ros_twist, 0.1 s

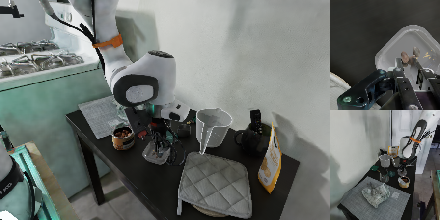R 413 -106 35, 0 -1 -100, 39 92 -1, 20. Camera 91 -429 502, 61 58 -54, 70 -71 4

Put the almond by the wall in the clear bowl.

twist: {linear: {x: 0.096, y: 0.035, z: 0.178}, angular: {x: 0.03, y: 0.00, z: 0.07}}
gripper: {position: 0.020}
